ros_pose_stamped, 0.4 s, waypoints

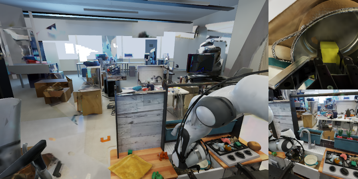R 607 25 -65, 20 -16 -97, 50 87 -4, 30. Camera -41 463 711, 95 -13 -28, -14 -99 0
pose: {position: {x: 0.6074, y: 0.0250, z: -0.0652}, orientation: {x: 0.254, y: 0.959, z: -0.054, w: 0.117}}
gripper: {position: 0.0295}

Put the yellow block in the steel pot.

pose: {position: {x: 0.6086, y: 0.0235, z: -0.0653}, orientation: {x: 0.257, y: 0.958, z: -0.053, w: 0.120}}
gripper: {position: 0.0001}
